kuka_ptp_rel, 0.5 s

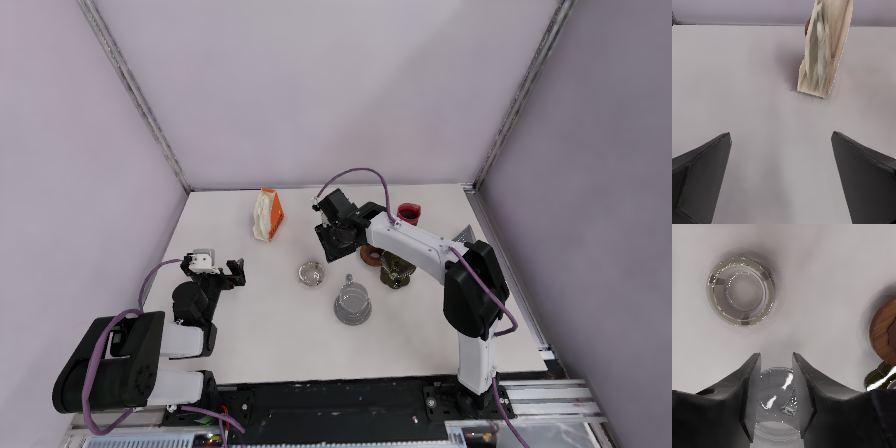R joints 41 112 96 -44 1 13, 344 9 127, 40 33 -86, 50 -86 -10, 27. L joints 4 81 6 73 6 -1, 341 315 113, 100 -2 -4, -2 -100 3, 86. Camera -118 1 808, 65 0 -76, -2 -100 -1

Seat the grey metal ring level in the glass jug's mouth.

R: PTP_REL {A1 -0.03, A2 2.03, A3 0.34, A4 0.81, A5 0.10, A6 0.89}
R: GRIP(28.0)
